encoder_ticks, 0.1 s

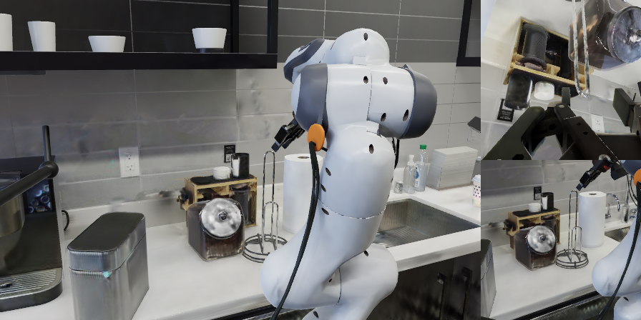R joints -10 -23 -16 -123 33 121 -72, 521 -140 368, 54 34 -77, -55 83 -1, 46. Camera -591 382 617, 92 -32 -23, -33 -94 0
1937,1790,1871,643,2424,3429,1231,46

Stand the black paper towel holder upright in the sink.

1971,1884,1821,731,2467,3335,1108,46
